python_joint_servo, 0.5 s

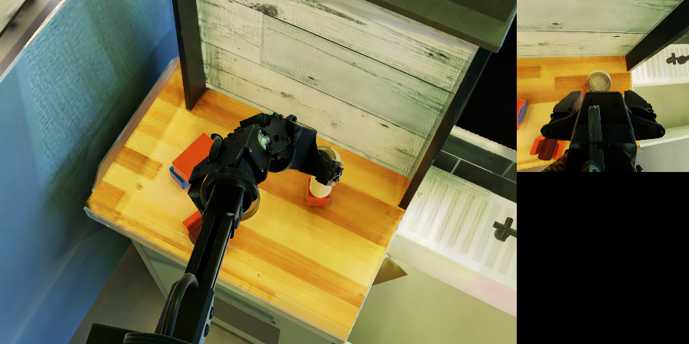R joints 18 9 21 -34 38 43, 367 56 174, 49 -22 -84, -8 -97 21, 52. Camera 64 -42 843, 36 19 -91, 48 -88 0
arm.servo_j([0.311, 0.154, 0.375, -0.597, 0.659, 0.744])
arm.gripper.move(0.052)

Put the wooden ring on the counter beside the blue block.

arm.servo_j([0.360, 0.210, 0.321, -0.670, 0.730, 0.771])
